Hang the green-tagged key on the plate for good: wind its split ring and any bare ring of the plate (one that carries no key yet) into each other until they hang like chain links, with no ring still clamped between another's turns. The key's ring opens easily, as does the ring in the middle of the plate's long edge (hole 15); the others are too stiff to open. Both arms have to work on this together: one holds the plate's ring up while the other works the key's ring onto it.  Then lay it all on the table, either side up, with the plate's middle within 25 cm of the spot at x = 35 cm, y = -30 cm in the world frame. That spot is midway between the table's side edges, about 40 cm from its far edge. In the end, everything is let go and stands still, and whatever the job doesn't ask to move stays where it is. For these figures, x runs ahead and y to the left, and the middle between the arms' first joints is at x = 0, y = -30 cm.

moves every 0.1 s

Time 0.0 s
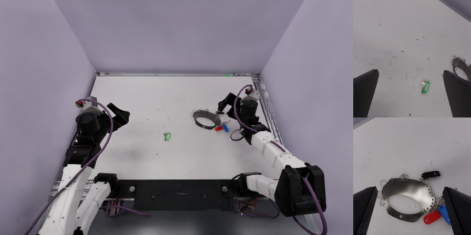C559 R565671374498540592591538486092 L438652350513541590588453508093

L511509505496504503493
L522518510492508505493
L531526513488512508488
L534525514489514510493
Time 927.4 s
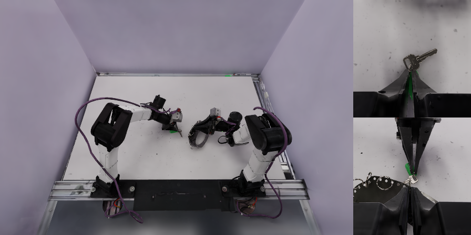C559 R523689348401503515515498599002 L506706356579560485479502402006

L499497503505500518500
L499496503505500518500
L499496503504500513500
L499496504503501508500
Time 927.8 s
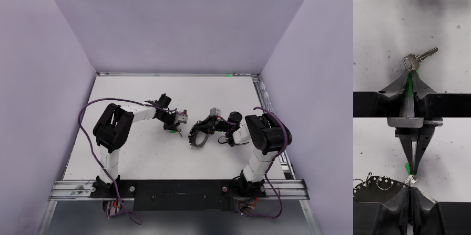C559 R523689348401503515515498599002 L507707356567573487479502402006

L499496504502501503500
L500495503
L501495504
L502495504
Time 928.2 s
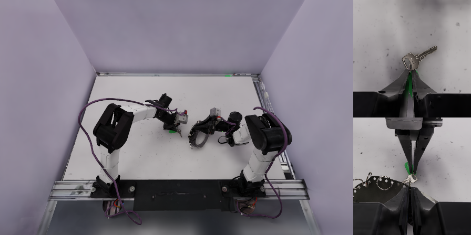C559 R523689348401503515515498599002 L506707356565575486478501402006

L503495504
L504496504
L505496505503500498500
L505496505503500497500
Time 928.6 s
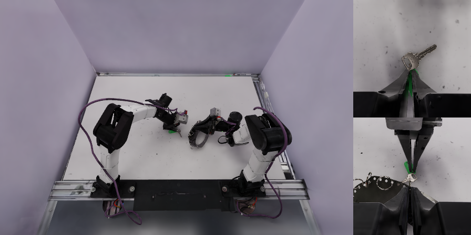C559 R523689348401503515515498599002 L505707356564576486478500402006

L504496504502500498500
L504496505502500498500
L504496504502500498500
L504496504503500501500
L504496504503500505500
L504496505504500509500
L504495503503500511500
L504496500502500512500
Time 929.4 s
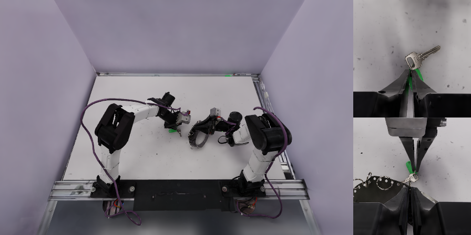C559 R523689348401503515515498599002 L506706357557582490478503403006

L502498498501500513500
L501498497500500513500
L501499497500499513500
L500498497500499513500
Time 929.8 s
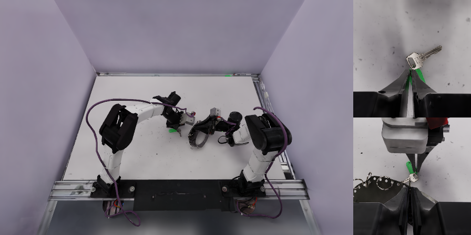C559 R523689348401503515515498599002 L507706358546589492476503403006

L500498497500499513500
L500498497500499513500
L501498497500498513500
L500498496500498513500
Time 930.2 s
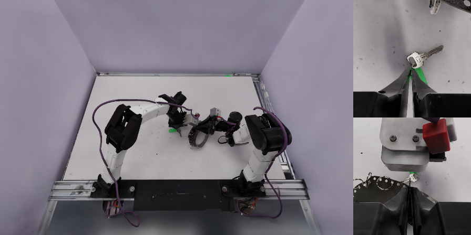C559 R523689348401503515515498599002 L507707358534594493475502403006

L500497496500498513500
L499497496499498510500
L499497497499498506500
L499498496499498503500
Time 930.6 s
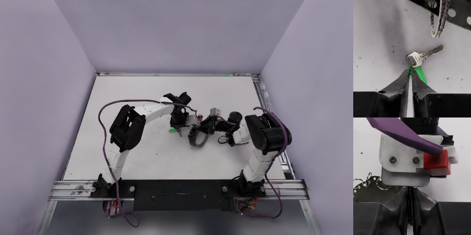C559 R523689348401503515515498599002 L507707358524597494475501403006

L500498497
L502498497
L503498497
L504498497
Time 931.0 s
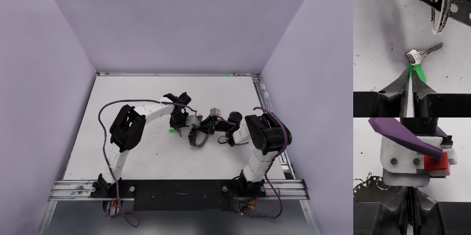C559 R523689348401503515515498599002 L506707357523597494477500403006

L504498498
L503498499
L503498500
L502498500
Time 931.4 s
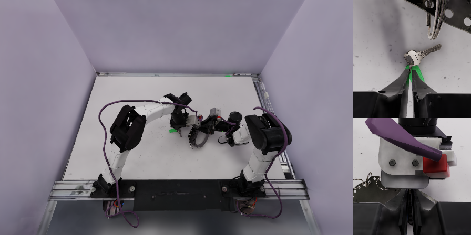C559 R523689348401503515515498599002 L506707357523597494477500403006

L502498500
L501499500
L501499500
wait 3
L501499500500500499493
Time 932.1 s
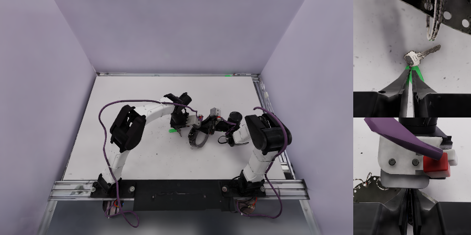C559 R523689348401503515515498599002 L507706357523597494477499403005

L500499501500500499493
hold
hold
hold
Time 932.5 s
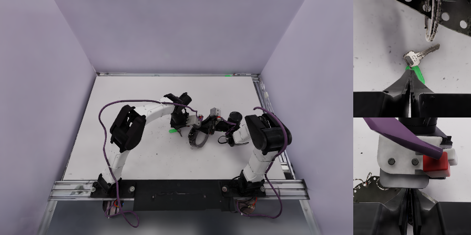C559 R523689348401503515515498599002 L507706357524597493477499403002

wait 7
L500499500499500494498
L498499501498500487498
L497499500497501482498
L494498501497500479498
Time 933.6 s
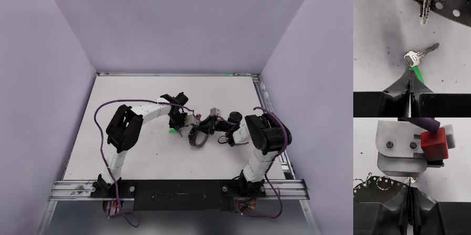C559 R523689348401503515515498599002 L507706356534594491477499403002

L496498502498501478498
L499498502498501477498
L500498502498502476498
L501498502498502476498
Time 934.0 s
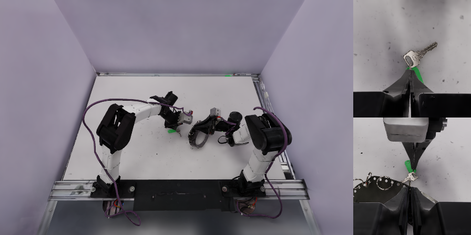C559 R523689348401503515515498599002 L505705357553584488479500402002

L500498501498502476498
L500498501499502476498
L501499500500502482498
L502499500501502488498
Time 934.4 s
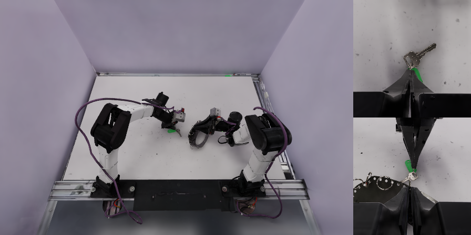C559 R523689348401503515515498599002 L504705357569572487479501402002

L502499500501502494498
L501499499501502497498
hold
hold
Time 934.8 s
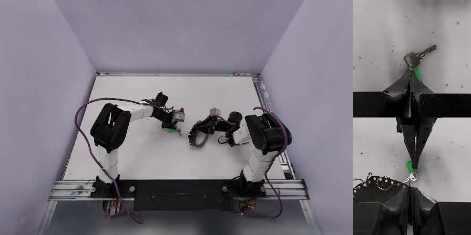C559 R523689348401503515515498599002 L505704357570570487478503402002

hold
hold
hold
hold
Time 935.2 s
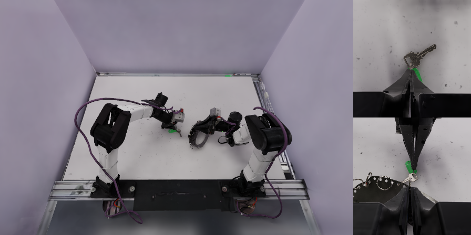C559 R523689348401503515515498599002 L505705357571569486477503403002

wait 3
L500501500
L500502500
L500502501500499502498
L500503500
L500503501
L500503501
L500503501
L500503500
L500503500
L500503501
L500503501
L500503501
L499503501
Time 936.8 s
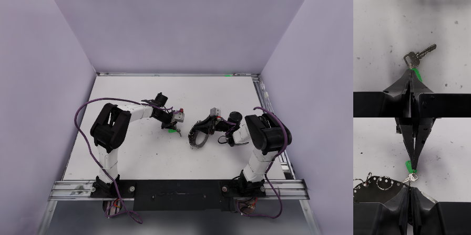C559 R523689348401503515515498599002 L505705357571569486478503403002

L499503502
L498503502
L498503501
L498502501
L498503501500500502514
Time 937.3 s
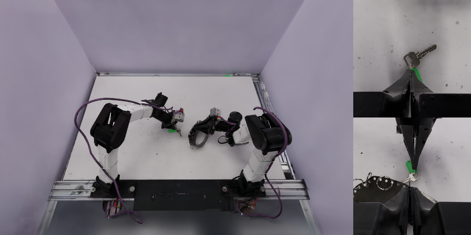C559 R523689348401503515515498599002 L505705357571569486478503402003

L498503501500500502506
L499502500500500501505
L501500498
L503499497
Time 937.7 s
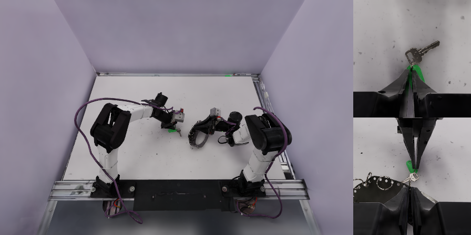C559 R523689348401503515515498599002 L503706358569572488480504402006

L503499497499502498500
L503499497499502498500
L503499497
L503498498
L503497499500501501500
L503497499501501505500
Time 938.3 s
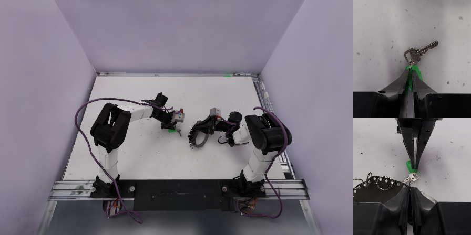C559 R523689348401503515515498599002 L504705358569571487479503402006

L502498500501501508500
L502500500502501511500
L498503500502500514500
L495504500503499515500
